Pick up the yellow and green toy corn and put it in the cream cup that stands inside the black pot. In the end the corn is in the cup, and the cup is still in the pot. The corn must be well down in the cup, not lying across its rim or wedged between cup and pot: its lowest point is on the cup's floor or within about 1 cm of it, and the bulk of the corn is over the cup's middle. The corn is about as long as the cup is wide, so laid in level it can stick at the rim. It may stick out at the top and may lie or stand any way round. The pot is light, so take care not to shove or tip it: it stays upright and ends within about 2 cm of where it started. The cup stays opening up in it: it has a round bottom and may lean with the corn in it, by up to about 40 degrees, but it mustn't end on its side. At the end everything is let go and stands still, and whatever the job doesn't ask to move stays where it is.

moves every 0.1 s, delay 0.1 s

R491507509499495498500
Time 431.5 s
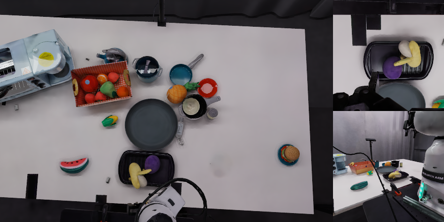C579 R485739217488599501401488504088e449658106

R482514519498490495500
R477517524498487494500
R474521529497483492500
R474523531496481491500
R480519527497484492500
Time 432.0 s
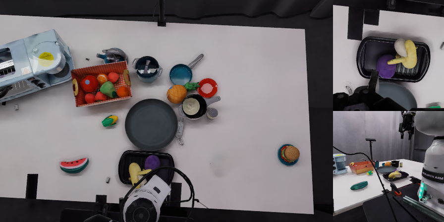C579 R479743222493600498400493494088e450656109

R481520528496482492500
R480520530496479491500
R486513525497483493500
R484513527497481492500
R483514530496479491500
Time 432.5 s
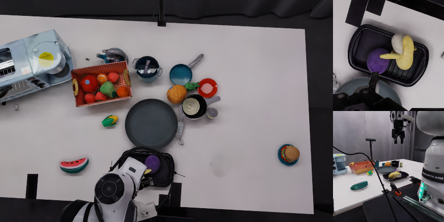C579 R469752232505600493405502470088e453651122

R480516533496476489500
R476518535495475489500
R476519536495474489500
R476519536495474489500
R477519536495474489500
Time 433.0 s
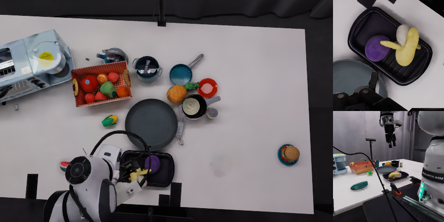C579 R460758241521597491418512444088e453647136

R477518536494474489500
R477518536494474489500
R476518536494474489500
R476519536495474490500
R475519536495474490500
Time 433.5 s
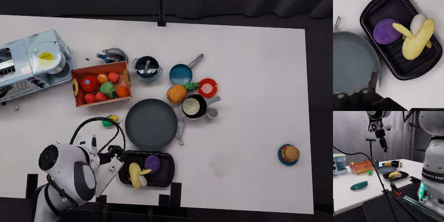C579 R451765251537593494442518420088e450647152

R475519536494474490500
R474519536494474490500
R473519536494474490500
R473520536494474489500
R473521536494474489500
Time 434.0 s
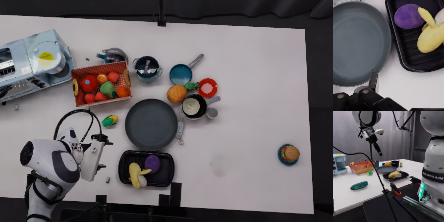C579 R442772261550586503473519405088e445649167

R473522536494475489500
R472523537494475489500
R472524537494475489500
R472525537494475489500
R472527537494476489500
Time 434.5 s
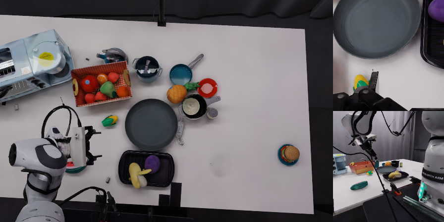C579 R432781272559579516508514401088e440654181

R479520528495483491500
R479521528495484491500
R479522530496482491500
R482519527496484491500
R481525527496485492500
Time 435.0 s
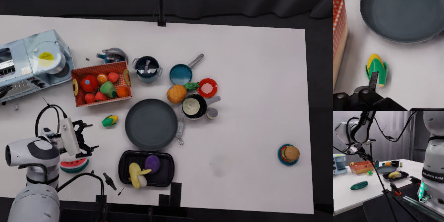C579 R424790282562574527533507406088e435661192

R482528527496487492500
R483528527497487492500
R486524523498490493500
R491522519498493495500
R494518516499496496500
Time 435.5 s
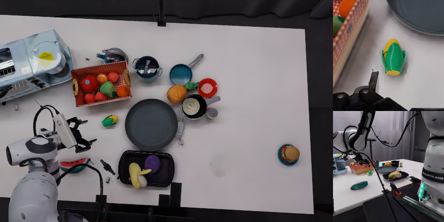C579 R418799288562571534547502412088e431668200

R497515514500498497500
R497513512
R498511510
R497509509
R497508509
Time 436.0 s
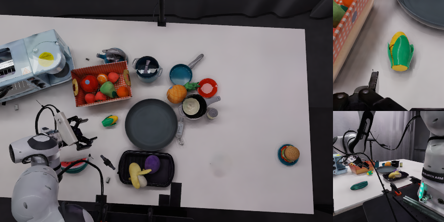C579 R417806291562570534549499413088e429674205

R497508509
R498508508
R498506507
R499503507
R499501506
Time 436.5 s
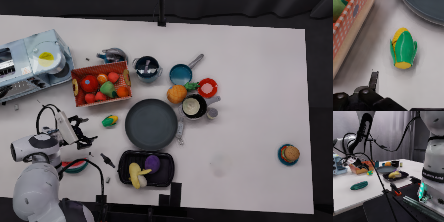C579 R417809292562570534549498413088e428676207

R499499506
R499499505
R499499505
R499500504
R499500502
